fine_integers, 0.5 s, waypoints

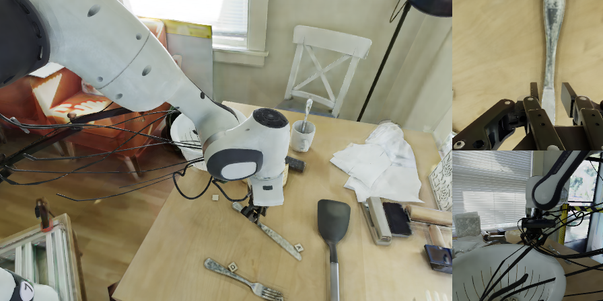R 589 -56 55, -1 -2 -100, 96 28 -1, 30. Camera 328 -348 688, 35 63 -70, 87 -50 -2
58852,-5562,5542,18818,25038,-343,3027

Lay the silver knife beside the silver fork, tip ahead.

59364,-5412,2148,18873,25129,-28,3022
